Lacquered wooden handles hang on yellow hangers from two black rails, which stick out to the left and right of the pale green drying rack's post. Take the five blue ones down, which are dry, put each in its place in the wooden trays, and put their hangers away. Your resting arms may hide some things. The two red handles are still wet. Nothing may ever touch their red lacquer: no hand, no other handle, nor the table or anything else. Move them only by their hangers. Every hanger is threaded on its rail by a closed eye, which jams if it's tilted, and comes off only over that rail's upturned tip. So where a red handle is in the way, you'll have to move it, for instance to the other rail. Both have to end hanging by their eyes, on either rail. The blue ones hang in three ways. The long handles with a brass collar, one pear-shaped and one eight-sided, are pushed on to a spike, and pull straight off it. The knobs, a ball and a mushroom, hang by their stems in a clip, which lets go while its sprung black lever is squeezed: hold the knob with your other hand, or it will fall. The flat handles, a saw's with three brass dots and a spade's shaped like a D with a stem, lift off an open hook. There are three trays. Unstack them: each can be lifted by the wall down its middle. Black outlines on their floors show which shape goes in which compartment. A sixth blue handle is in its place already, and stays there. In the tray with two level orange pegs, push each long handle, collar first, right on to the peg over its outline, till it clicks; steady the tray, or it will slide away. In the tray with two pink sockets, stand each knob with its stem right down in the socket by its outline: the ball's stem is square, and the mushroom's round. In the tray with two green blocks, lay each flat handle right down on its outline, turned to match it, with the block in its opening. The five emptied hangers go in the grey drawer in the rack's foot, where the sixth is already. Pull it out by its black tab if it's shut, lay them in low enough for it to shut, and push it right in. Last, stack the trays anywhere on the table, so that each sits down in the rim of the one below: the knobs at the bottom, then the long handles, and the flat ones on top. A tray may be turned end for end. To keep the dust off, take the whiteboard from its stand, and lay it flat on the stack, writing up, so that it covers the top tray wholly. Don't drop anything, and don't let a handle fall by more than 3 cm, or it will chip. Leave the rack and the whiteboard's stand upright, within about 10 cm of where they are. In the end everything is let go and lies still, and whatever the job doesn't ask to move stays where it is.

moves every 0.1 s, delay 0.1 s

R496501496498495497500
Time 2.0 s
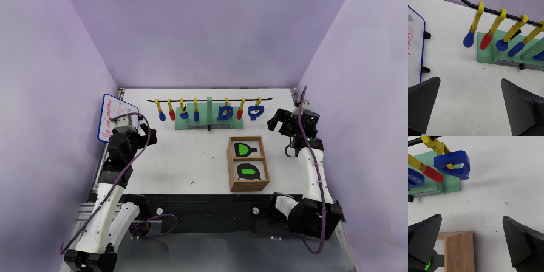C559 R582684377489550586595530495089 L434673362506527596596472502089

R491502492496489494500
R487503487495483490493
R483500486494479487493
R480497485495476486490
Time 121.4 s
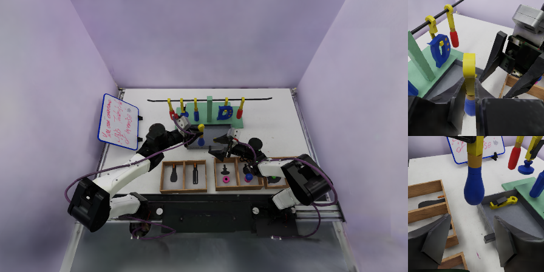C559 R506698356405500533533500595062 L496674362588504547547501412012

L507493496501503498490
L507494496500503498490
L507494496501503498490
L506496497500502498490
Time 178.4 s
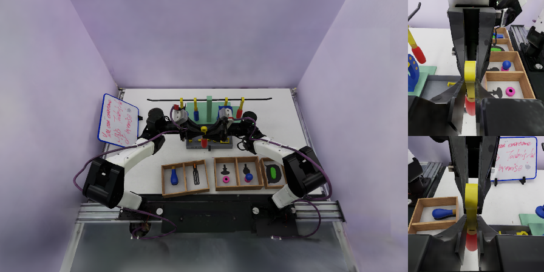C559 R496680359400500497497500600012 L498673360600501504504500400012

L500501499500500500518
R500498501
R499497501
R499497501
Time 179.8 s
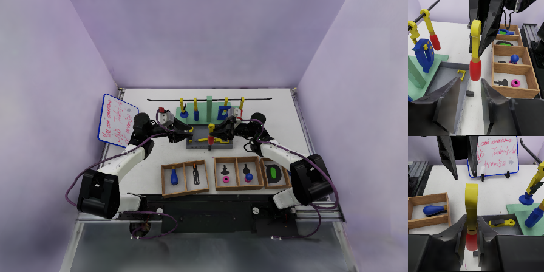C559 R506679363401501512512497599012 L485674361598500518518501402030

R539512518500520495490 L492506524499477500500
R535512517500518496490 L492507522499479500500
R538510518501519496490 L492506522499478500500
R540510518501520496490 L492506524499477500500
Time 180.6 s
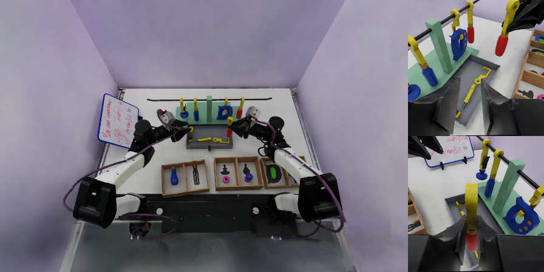C559 R527679373411504546546491589012 L481677370585501552552500415030

R540510517501519496490 L490504522501477500505
R541509517501520496490 L488502524501476499505
R537509515501517496490 L489502522501478499500
R540509515501519496490 L487502523502477499500
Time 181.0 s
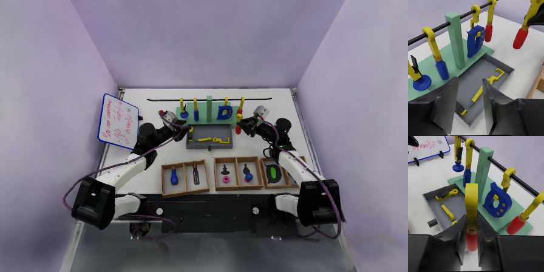C559 R538680378421505562561488579012 L480679375574502567567499426034

R542509516502520496490 L486501524502475499500
R537509514501518496490 L488502521501478499500
R541508515502519496490 L488504523501477500500
R543506516503520496490 L486506525500475500500
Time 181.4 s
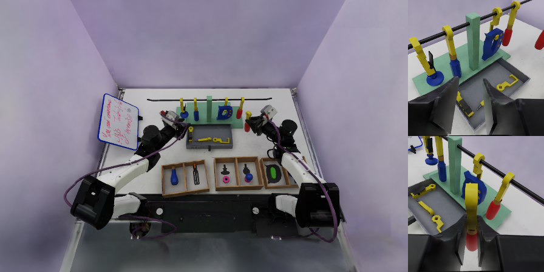C559 R549682383433506574573486567012 L478679379561501579579500439035

R539506514503518496490 L487505522501478500500
R542505515503520496490 L487503523501477499500
R543502517505521496490 L485499524503475499500
R539502515505518496490 L488496522503478498500
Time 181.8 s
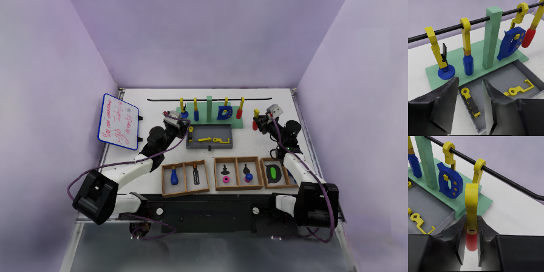C559 R558683386446507584582484555012 L476683382547504588588500453035

R543502517505520496490 L488494523503477498500
R545503518505521495490 L487489524505475498500
R540502516504519495490 L489485523506478497500
R544500517505520495490 L489487524505477497500
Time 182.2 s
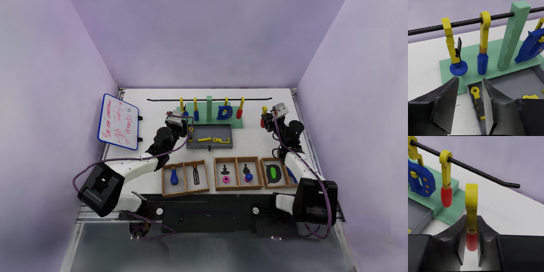C559 R570684392464507593591481537012 L473686387527505596596502473035

R547497518506521495490 L487489525505475497500
R543494517507519495490 L489488523505478497500
R542493523507519495490 L492489527504482497500
R540488529508518495490 L492489531504486498500
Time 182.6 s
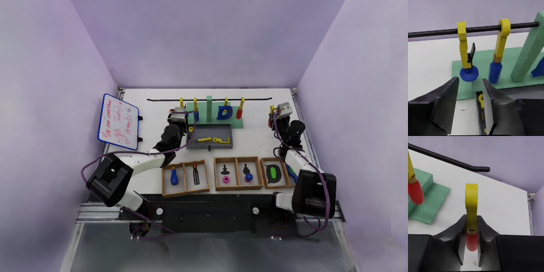C559 R581688396481509598595478521012 L471687393509504600600503491035

R537485531509517495490 L494487533504489497500
R528485533509513495490 L496489524504492498500
R518485530509509495490 L493492515503494498500
R510484529508506496490 L494491510503496498500
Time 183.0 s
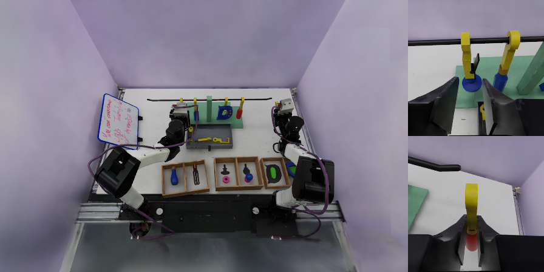C559 R589690404494509599597476508012 L471686399502503600600503498035

R506484525508504496490 L496490509503497498500
R502484520508502497490 L496491509503497498500
R498485514507501496490 L497491508503497498500
R496487510507501496490 L497492508503497498500
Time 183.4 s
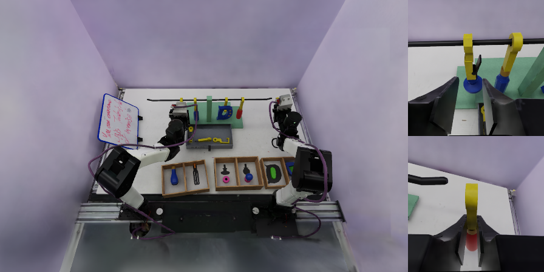C559 R590691410497507600597475504012 L470686399500502600600502500035

R494487507506501496490 L498495505
R493488506506501497490 L499498503
R494489505506501497490
R495490505506501497490
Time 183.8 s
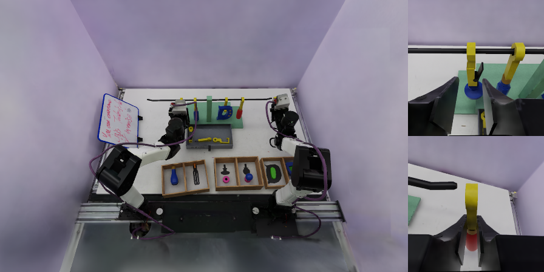C559 R588691412497507600596473505012 L469684401498500600600500502035

R498491505505501497490
R500492504505502497490
R502491503505502498490
R502491503505501498490
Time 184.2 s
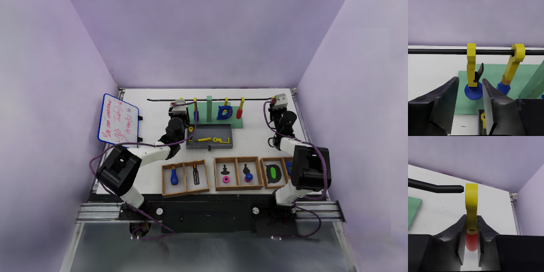C559 R586691412497506600596473504012 L469684401498500600600500502035

R502491503504501498490
R502492503504501498490
R502493502504501498490
R501494502503500499490
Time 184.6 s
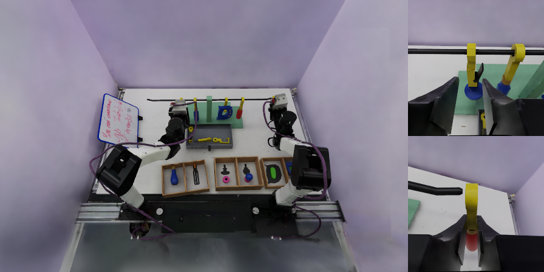C559 R586690412498504600596472503012 L469684401498500600600500502035

R500495501
R500497501
hold
hold
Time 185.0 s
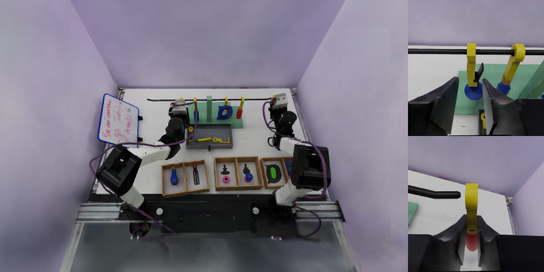C559 R587689413499502600596471502012 L469684401498500600600500502035

hold
R499498500501500500490
R498497499502500501490
R498497499
R498498499
R498500499
R498501499
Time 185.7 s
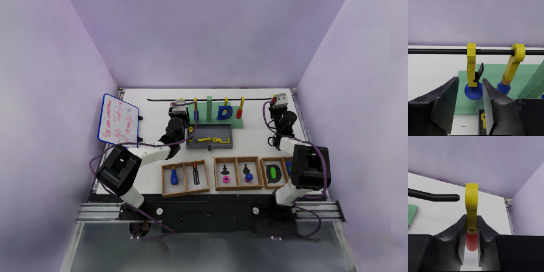C559 R587687413499500600596471501012 L469684401498500600600500502035

R498502499
R499502499
R500503499
R501503499
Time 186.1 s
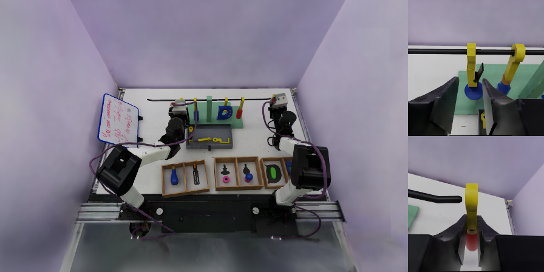C559 R586687413498499600596471501012 L469684401498500600600500502035

R501503499
R500503499
R500503499
R500503499
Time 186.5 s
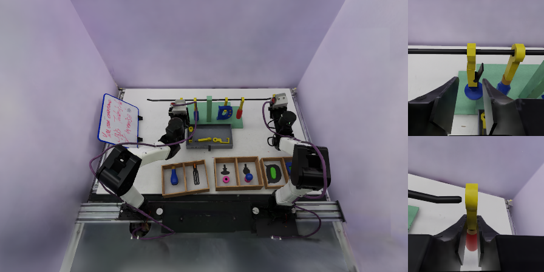C559 R586687413499499600596471501012 L469684401498500600600500502035

R500503499
R500503498
R501502498
R501501498
hold
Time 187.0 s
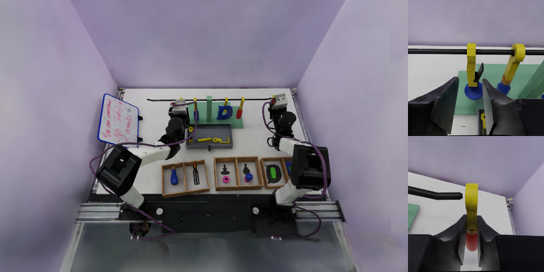C559 R586688413499500600596471501012 L469684401498500600600500502035

R500498499
R500497500
R500497500
R501497500
R501497500
R500497500
R499497500
R499497500
R500497500
R500497500
R500497500
R499498500
R500497500
R500496500501500499490
R500497500
R500497500
R500497500
R500498500
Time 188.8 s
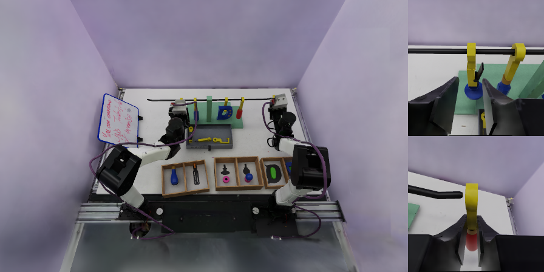C559 R586688412499500600596471501012 L469684401498500600600501502035

R500498500
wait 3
R497500500500501500505
R494500500
R493502500
R491503500
R491505500500501501500
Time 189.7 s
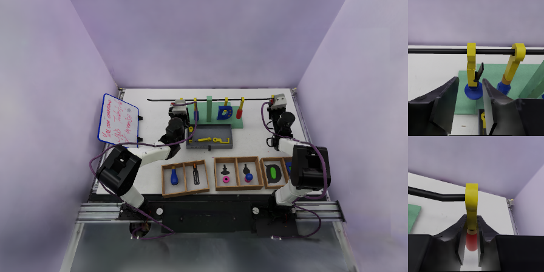C559 R585688412499500600596471501012 L469684401498500600600501502035

R489507500500501502500
R484508500500500504500
R480510500500499506500
R476511500500497507500
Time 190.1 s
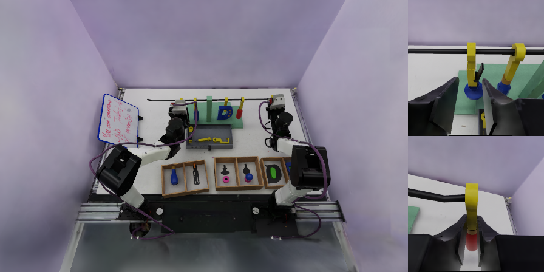C559 R584688412503499600596472496012 L469684401498500600600501502035

R471511501500496508500
R470509502500495507500
R476506502501497507500
R482504502502498506500
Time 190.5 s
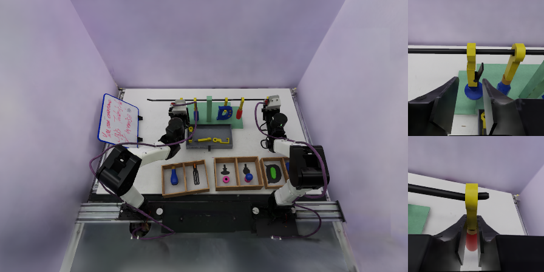C559 R579690412502501600597476498012 L469684401498500600600501502035

R482503502502498505500
R483502502502498505500
R484501502502498505500
R485501502502498505500
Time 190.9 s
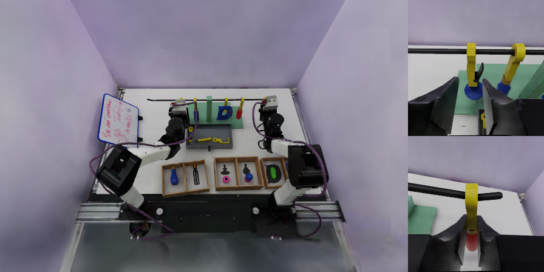C559 R575691412501501600598479499012 L469684401498500600600501502035

R489501502502499504500
R493500502502500503500
R495500502
R496500502
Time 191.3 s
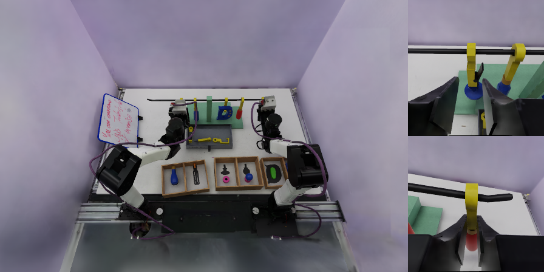C559 R572691412500501600598481500012 L469684401498500600600501502035

R496500502
R496500502
R497500502
R498500502
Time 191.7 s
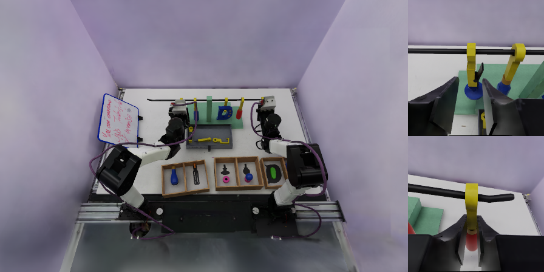C559 R571691412501500600598482499012 L469684401498500600600501502035

hold
hold
hold
hold
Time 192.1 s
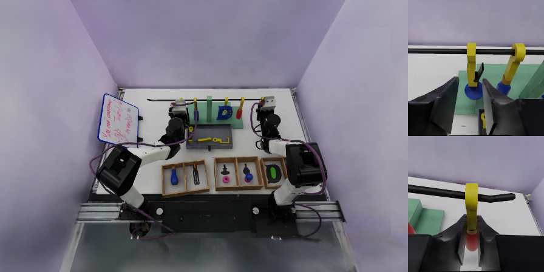C559 R571691412501499600599483499012 L469684401498500600600501502035

hold
R497501500500499504500 L500499507500500500494
R494501500500499509500 L501498515500500501494
R491501500501499514500 L501498521499500501489
R490502500501499516500 L499500524499500501493
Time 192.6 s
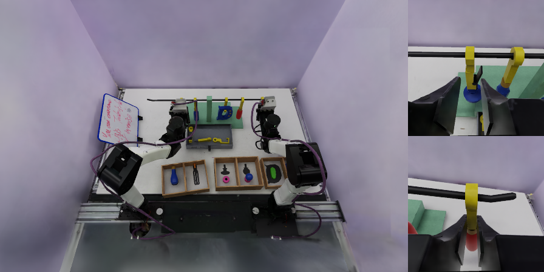C559 R570691412500499600599487499012 L470683403497500600600500503029

R493502500501499512500 L498503520499501501495
R497502499500500508500 L498505517
R500502499500501504500 L499505510
R501502499 L500502506
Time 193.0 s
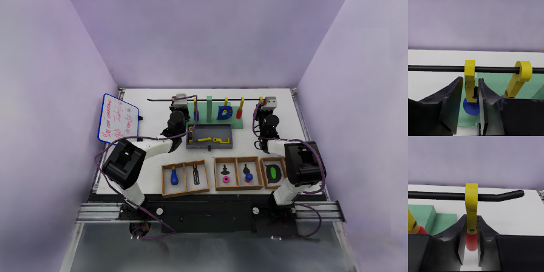C559 R568691412499498600600498501012 L469684409497500600600501503023

R502502499499501501519 L500499502
R502502499499501501519
R502503499498501500516
R502508498496501500500
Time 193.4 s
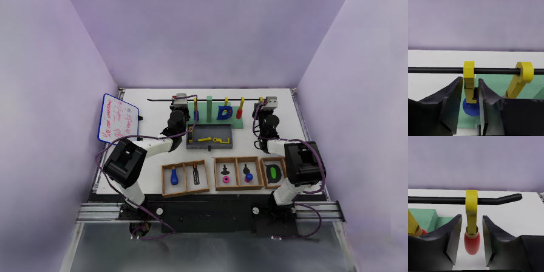C559 R568689413499495600600500501030 L470684410497500600600501503023

R502509498496501499500
R502509498496501499500
R502509498496501499500
R502509484496500499500
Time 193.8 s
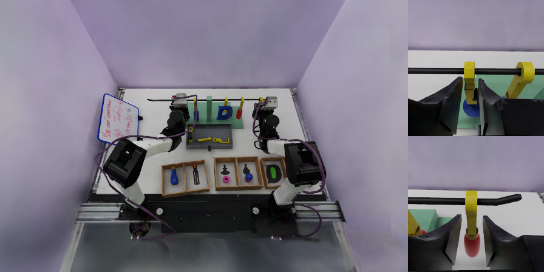C559 R568689413500495600600500500030 L469684410498500600600501502023

R501508469497500499500
R501504470
R497497467501499500500 L500499500500500500478
R495495467501497500500 L500499500500500500478
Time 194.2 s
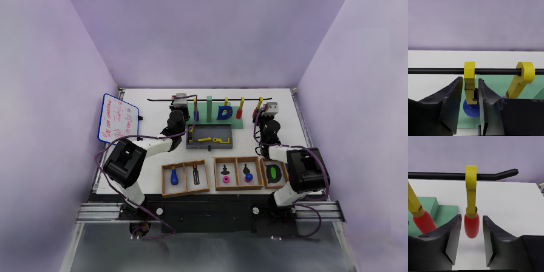C559 R568693405499499600600500501030 L469684410498500600600501502023

R495501466 L500499500500500500486
R485497468500491500506 L500499500500500500487
R474495472500485500506 L500499500500500500487
R472501476498484499500
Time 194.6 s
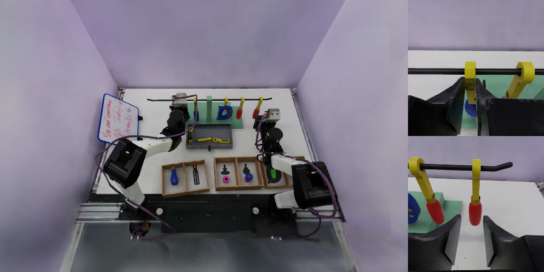C559 R566690395496497600600500504033 L469684410498501600600501502015

R466502474498480499505 L491499499
R462503473497478499505 L482498497
R465505475497480499500 L479498497
R462504473497478499505 L470500496
